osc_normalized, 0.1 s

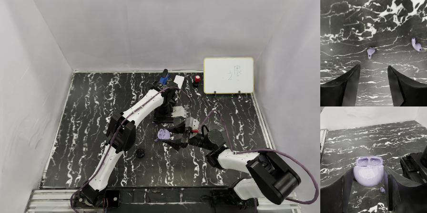R 229 -5 193, 25 96 12, 97 -25 1, 50. L 373 28 69, -3 -11 -99, -99 12 1, 47. Camera -123 31 975, 53 -1 -84, -1 -100 0

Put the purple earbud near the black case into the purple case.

[0.000, 0.000, 0.000, 0.000, 0.000, 0.000, 0.15, -0.001, 0.002, -0.022, 0.013, 0.002, -0.002, -0.07]
